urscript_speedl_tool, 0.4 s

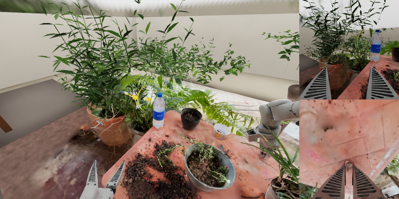R 681 664 426, 33 94 -6, 19 0 98, 20. L -184 548 309, 0 14 99, 100 0 0, 119. Base. Camera 685, 0 54 84, 100 0 0

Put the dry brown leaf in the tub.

speedl(in_tool([-0.024, 0.000, -0.057, 0.00, 0.00, 0.00]), a=5) # right
rq_move(216) # right
speedl(in_tool([0.000, 0.000, 0.000, 0.00, 0.00, 0.00]), a=5) # left
rq_move(2) # left
set_base([0.000, 0.000, 0.000])
